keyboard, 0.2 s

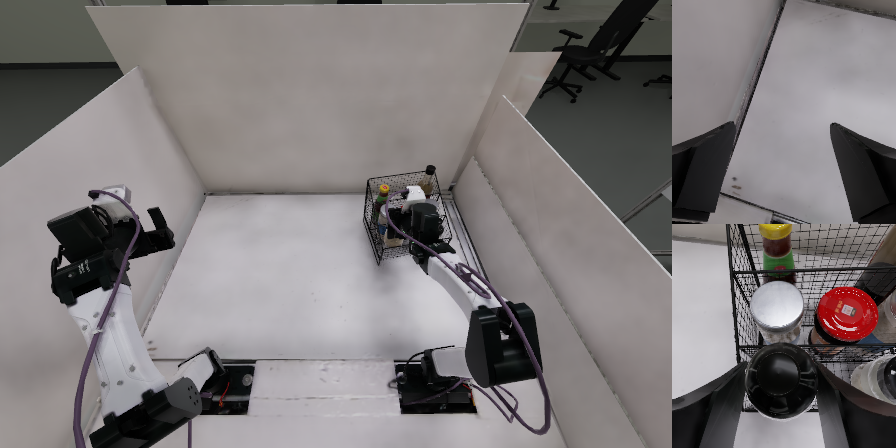R 196 654 541, -17 40 90, 98 0 18, 61. L -466 512 381, -25 46 85, 96 0 28, 92. Camera 850, -1 77 63, 100 1 0

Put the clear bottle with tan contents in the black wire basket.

R> f15 s1 x38
